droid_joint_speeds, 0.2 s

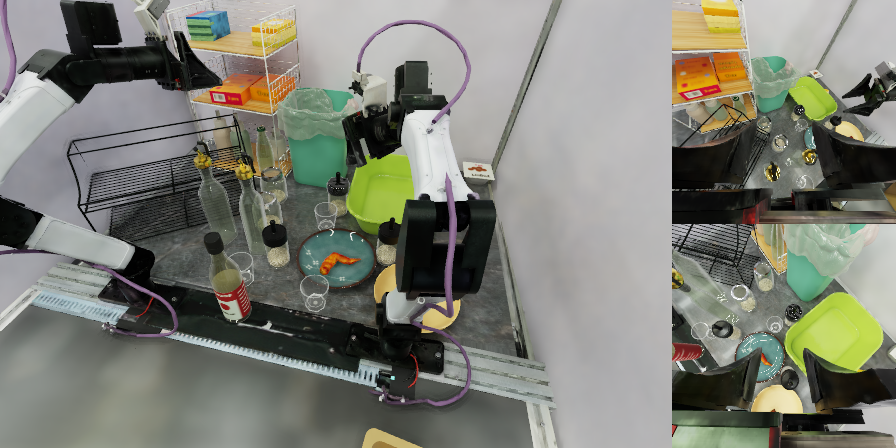R joints 10 70 77 -47 -32 -27, 295 -163 292, 55 65 -52, 78 -62 5, 67. L joints -15 59 84 -34 17 -7, 287 177 430, 84 -52 -15, -49 -85 19, 84. Camera -359 -259 682, 72 17 -68, 23 -97 0

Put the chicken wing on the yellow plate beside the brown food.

[0.20, 0.14, -0.04, -0.39, 0.02, -0.84, 0.21, 0.00, 0.00, 0.00, 0.00, 0.00, 0.00, 0.00]
